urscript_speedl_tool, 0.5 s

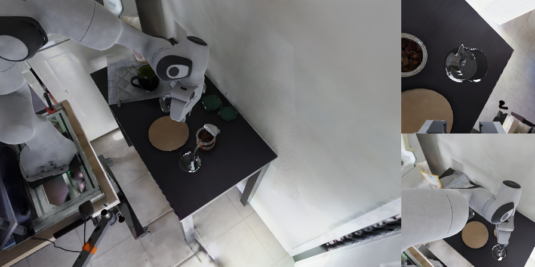R -59 854 566, -17 91 -38, -36 -42 -84, 24. Camera 1097, 0 87 50, 100 0 0

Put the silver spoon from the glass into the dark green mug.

speedl(in_tool([0.071, 0.014, 0.029, -0.02, -0.19, 0.50]), a=5)
rq_move(171)
